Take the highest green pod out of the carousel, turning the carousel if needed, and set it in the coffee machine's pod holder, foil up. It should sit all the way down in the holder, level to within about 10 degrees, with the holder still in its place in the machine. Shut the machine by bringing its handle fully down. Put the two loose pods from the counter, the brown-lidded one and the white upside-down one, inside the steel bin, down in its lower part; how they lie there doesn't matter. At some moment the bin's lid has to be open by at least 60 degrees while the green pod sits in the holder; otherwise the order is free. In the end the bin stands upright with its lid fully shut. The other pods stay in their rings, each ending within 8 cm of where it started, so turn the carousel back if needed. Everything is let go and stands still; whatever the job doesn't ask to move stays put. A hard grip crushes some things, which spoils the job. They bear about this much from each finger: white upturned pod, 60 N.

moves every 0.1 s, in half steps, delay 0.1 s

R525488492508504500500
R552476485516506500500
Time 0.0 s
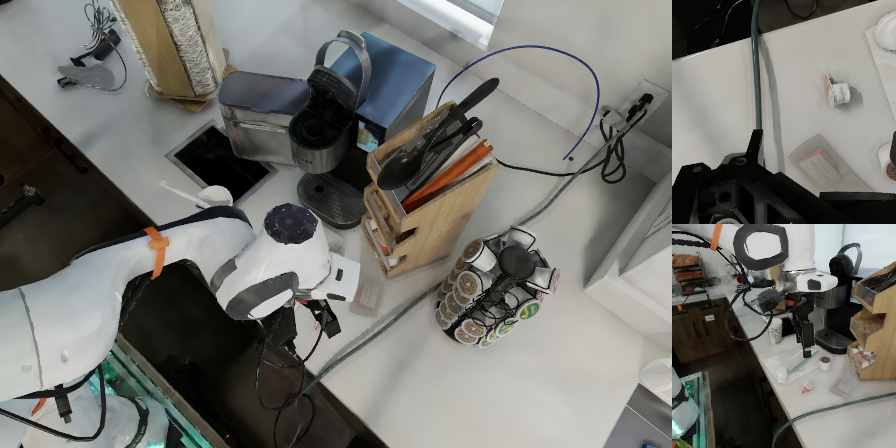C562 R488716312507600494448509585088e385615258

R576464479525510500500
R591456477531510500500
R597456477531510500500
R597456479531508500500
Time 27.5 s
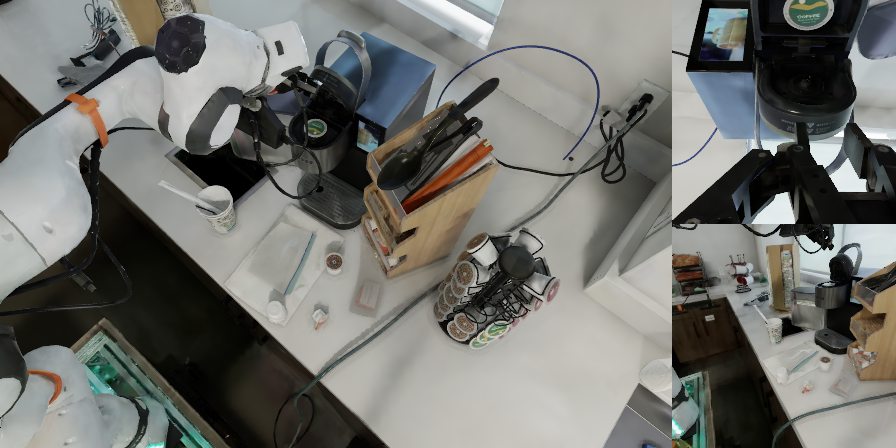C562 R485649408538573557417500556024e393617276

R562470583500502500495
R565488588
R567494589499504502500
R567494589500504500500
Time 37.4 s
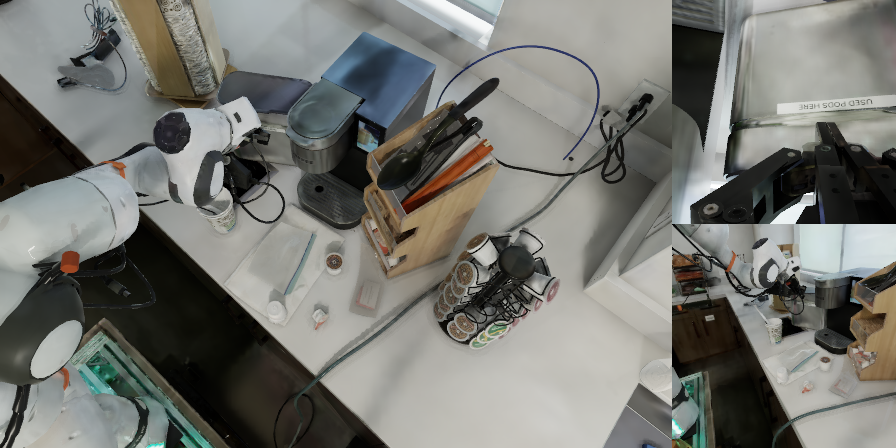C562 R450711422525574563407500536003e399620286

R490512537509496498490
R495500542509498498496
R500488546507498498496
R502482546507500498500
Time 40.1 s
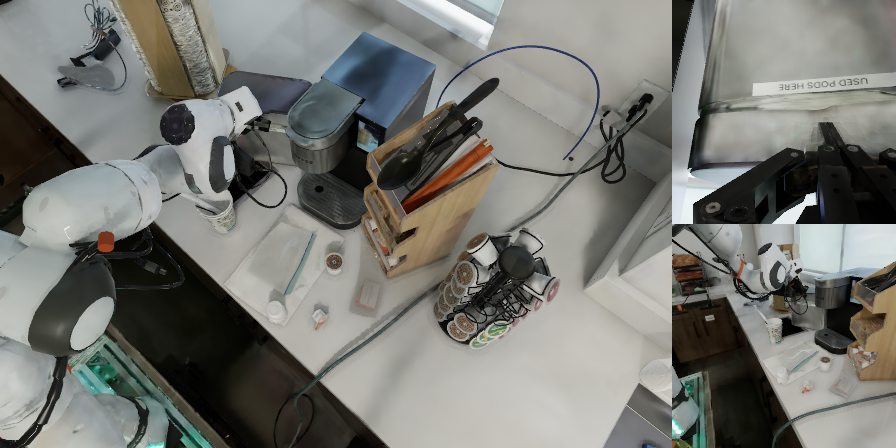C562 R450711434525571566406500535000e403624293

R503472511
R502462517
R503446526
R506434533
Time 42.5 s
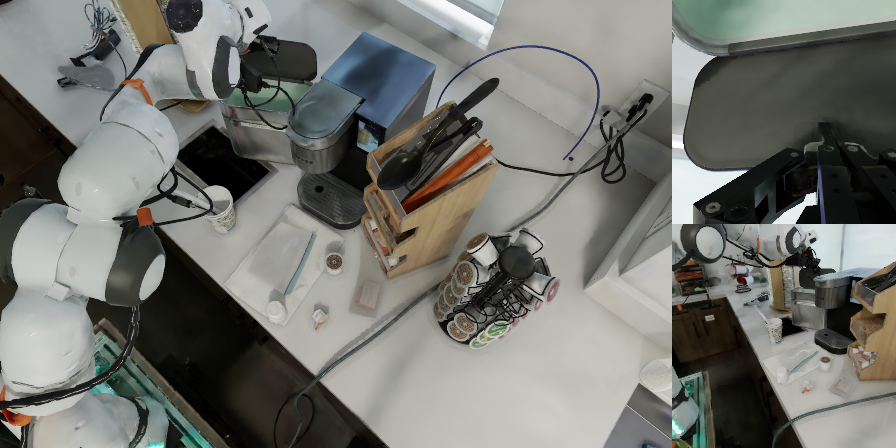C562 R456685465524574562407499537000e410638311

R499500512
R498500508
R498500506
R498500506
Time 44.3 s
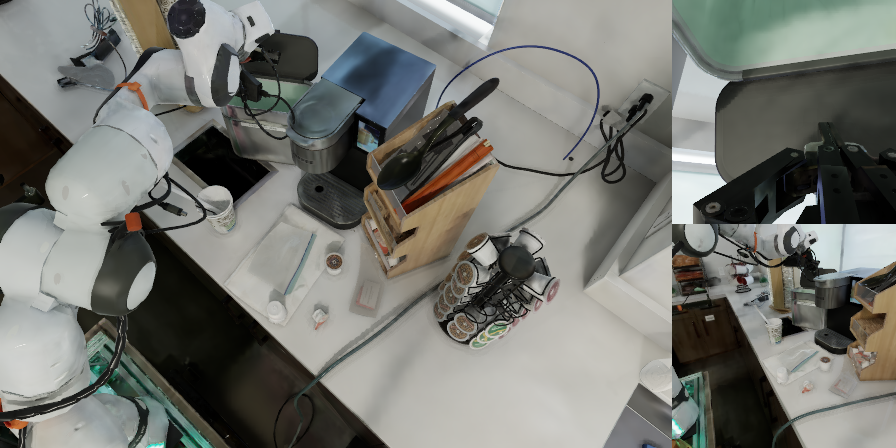C562 R456687455523577559408498539000e408632304

R474516365495506503500
R474518367495506503500
R474518367495506503500
R474518367496506501500
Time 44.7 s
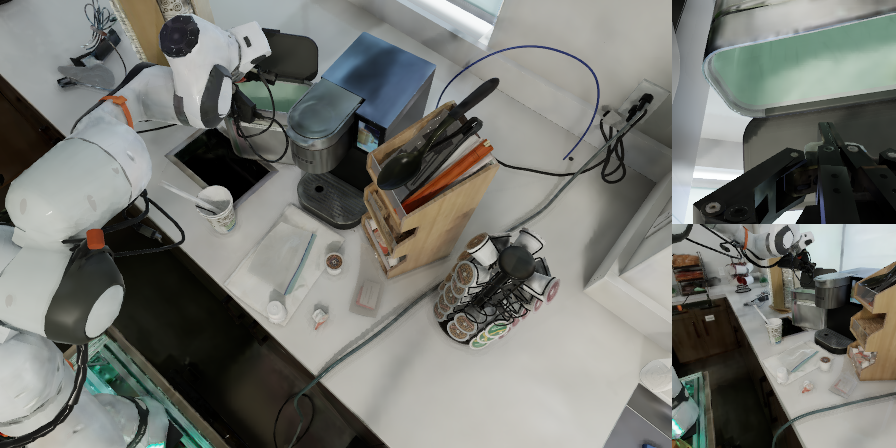C562 R455688440523580556409497542000e403625294

R475518369496506501500
R478518368496508501500
R480520368496508501500
R481520371496508499500
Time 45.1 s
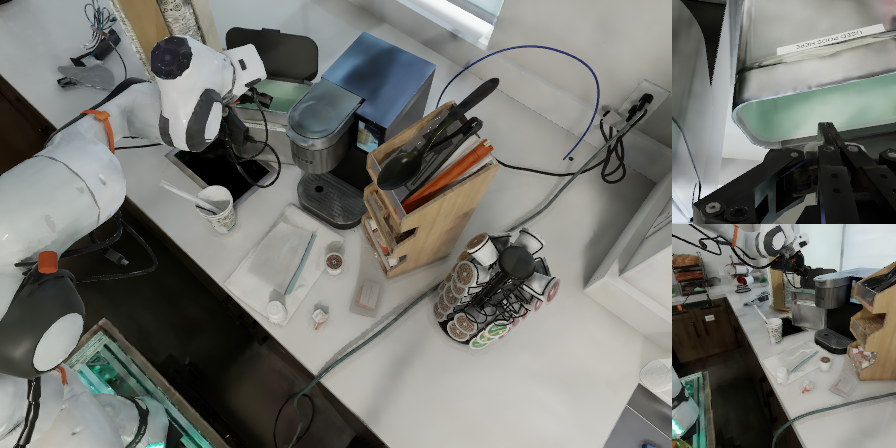C562 R453690425522582552410495544000e396619284

R485520370494508498514
R487522370494510498500
R491522371494510500500
R492524369494512500496
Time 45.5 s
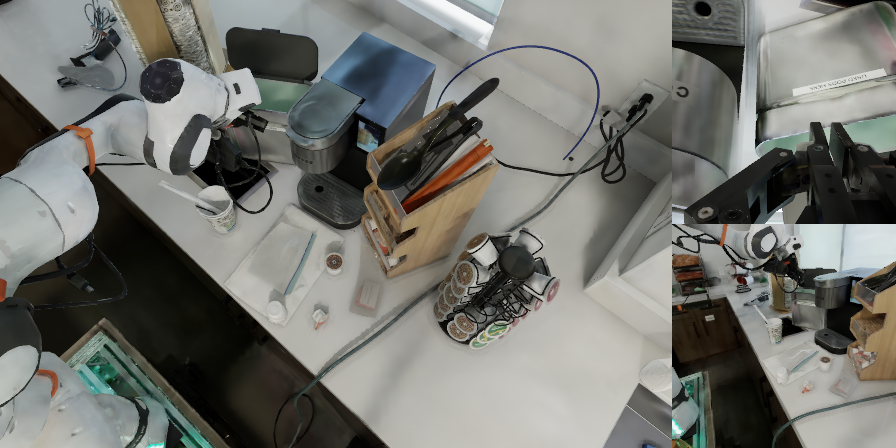C562 R452693411522584549412495548014e389617275

R494526368491512502495
R494526370489512501500
R494528370489512503509
R494528370489512503507
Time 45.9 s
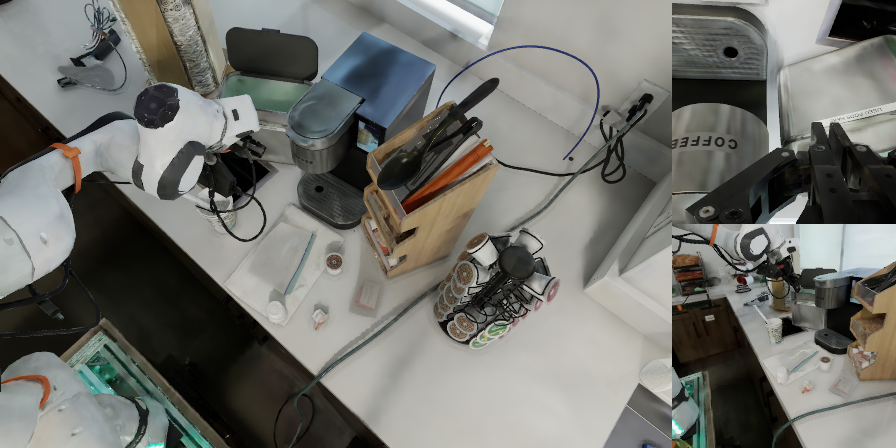C562 R452695398522586545415495552010e383615268

R495530372489512503505
R497530373489512503509
R499532373488514505509
R500532376488514505507
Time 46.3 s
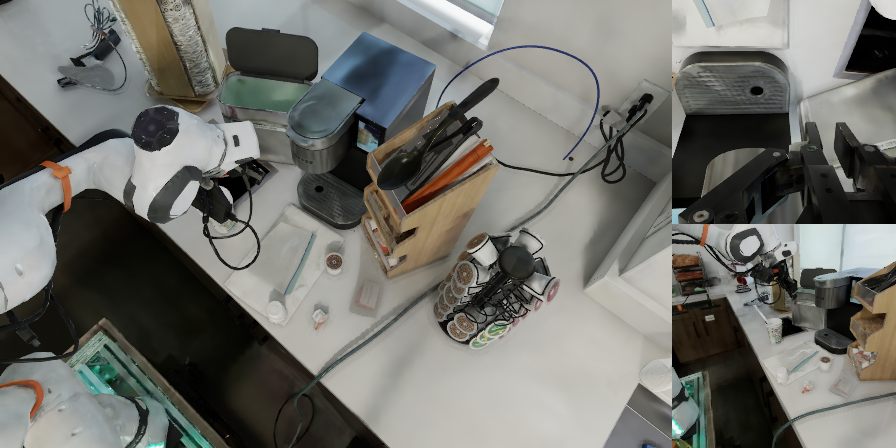C562 R452699382521590539418494557026e377615260

R502534376488514505510
R504536377488516505510
R504536379486516505510
R504536379486516505515
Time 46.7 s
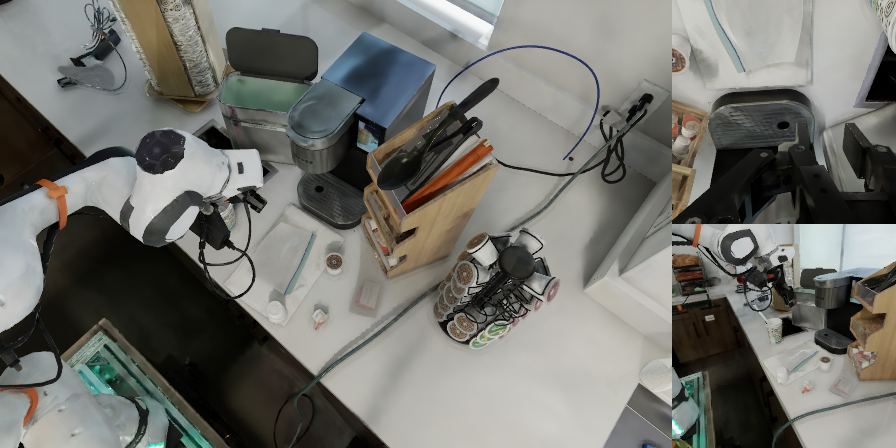C562 R454703369519592533422494562033e373616255

R506536377486516505511
R506534379487516503508
R508534378487516503511
R508536378487516503511
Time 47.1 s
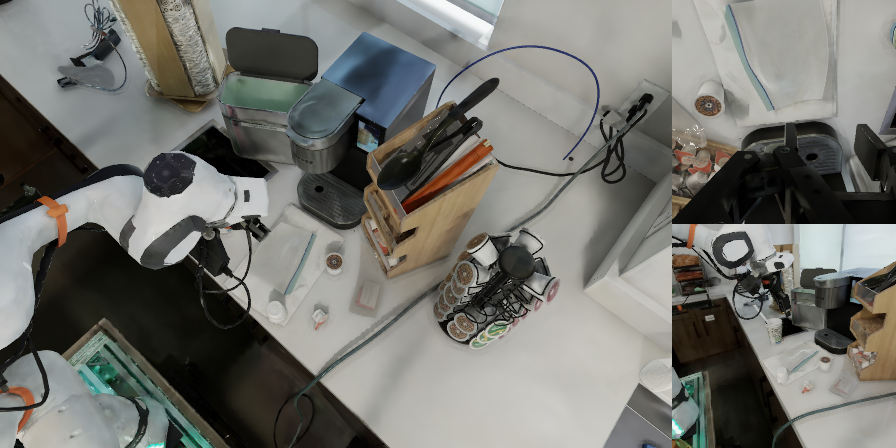C562 R455708354516595526427494568048e368617250

R508536378485514502508
R511536376485514502510
R511536376483514502510
R511536376484514500510
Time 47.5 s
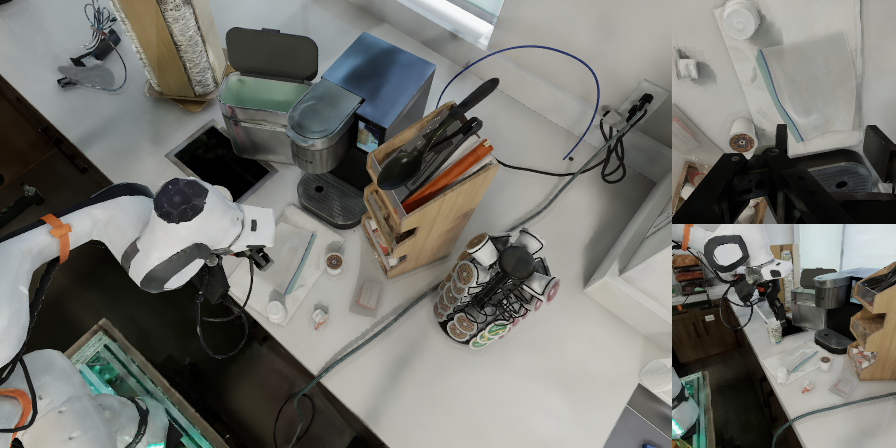C562 R456712340512597520432494573067e365618248

R512548385484514500507
R513562392484514500507
R510560409486512498507
R510568432488508497500
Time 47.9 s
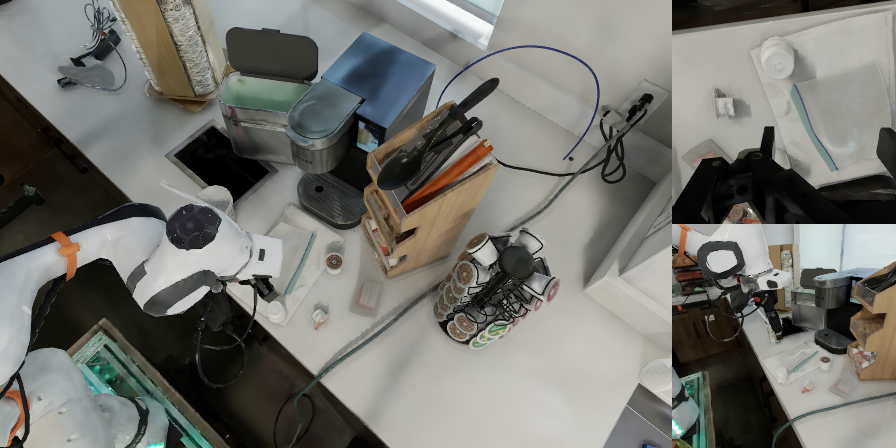C562 R458719327509599514437495577074e363619247

R513568454491504494500
R515568469494502492500
R515554475494502492500
R516550478494502492500
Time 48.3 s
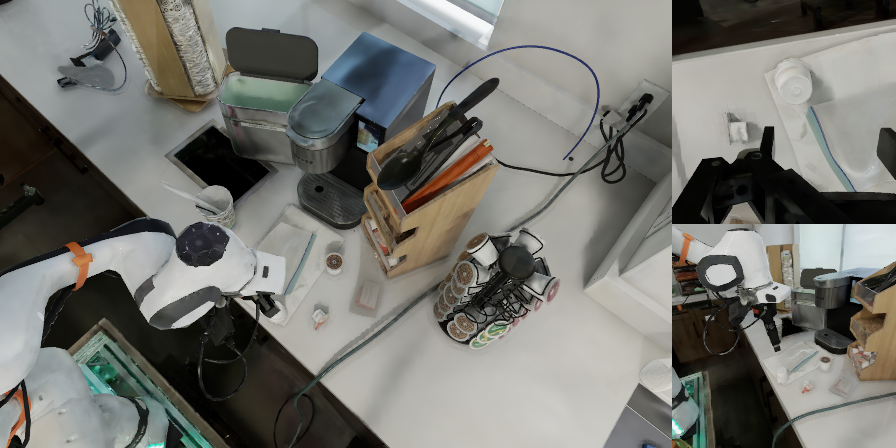C562 R458725325509599512438496578075e364618248

R516544479494502492500
R516542479494502492500
R514538479494502492500
R513536481496502493500
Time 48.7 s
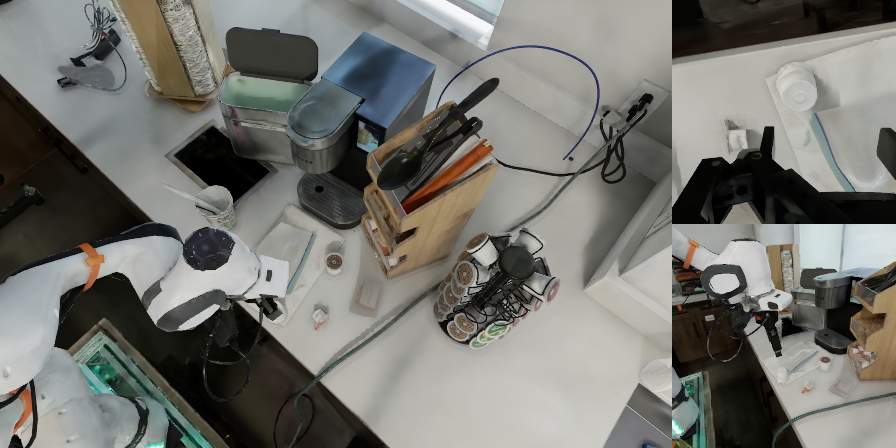C562 R458731325509599512438496578075e367617250

R513534481496502493500
R513534481496502493500
R512534480496502493500
R512526480496502493500
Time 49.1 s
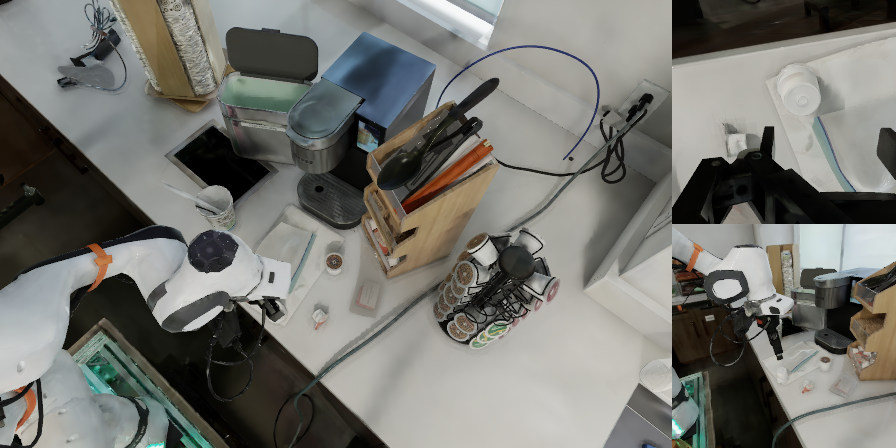C562 R459734325509599512438496578075e370617252

R510520480496502493500
R510516480496502493500
R510512480496502493500
R510512480496502493500
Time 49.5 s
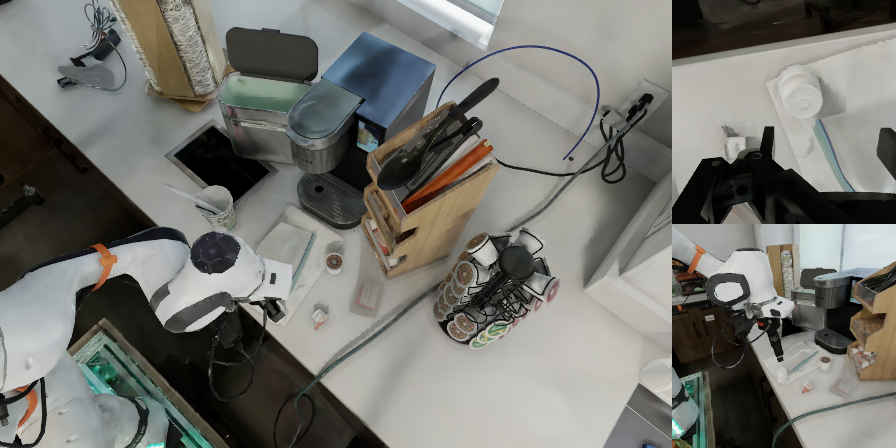C562 R459735325508599511438496578075e371616253

R510512480496502491500
R507510481496502493500
R501508488
R498502493
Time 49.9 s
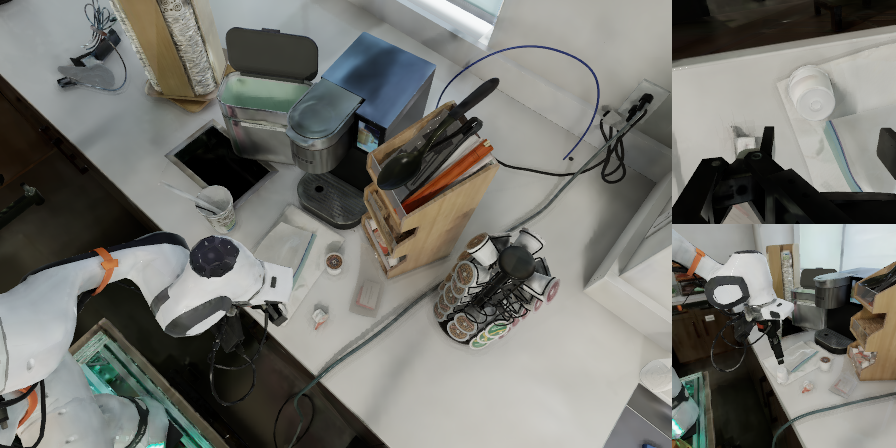C562 R461736323511599510438499578075e371616253

hold
R498496499
R498496499
R498496499
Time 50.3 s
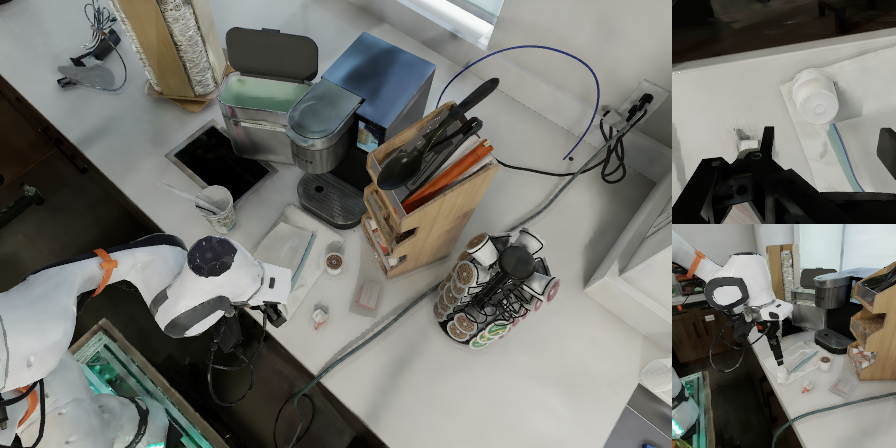C562 R460737322512599509438500579075e370616254

R498496499
hold
hold
hold
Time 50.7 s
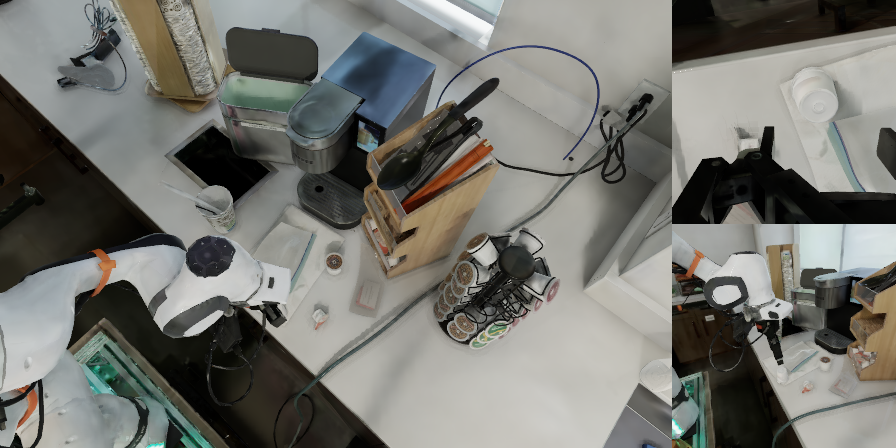C562 R461737322512599509439500579075e370617253

hold
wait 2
R501528504500500500495
R500552508500500500495
R502554509
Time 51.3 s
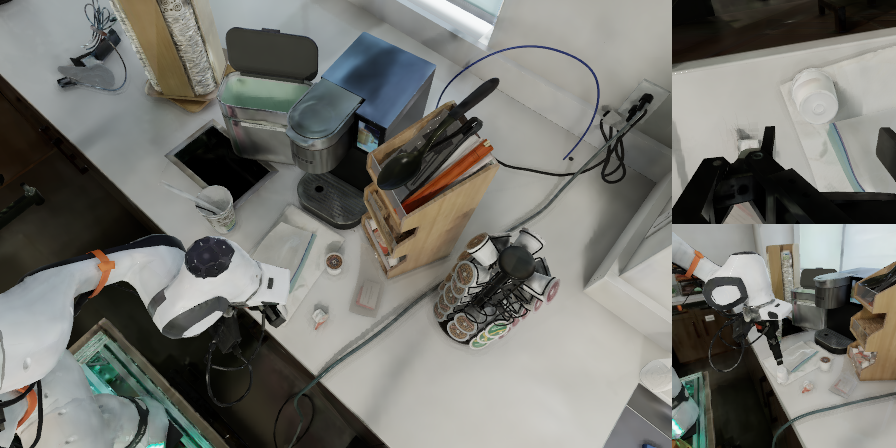C562 R460737322513599510439500579072e370617253

R505562512
R509558513
R511556513
R509552513
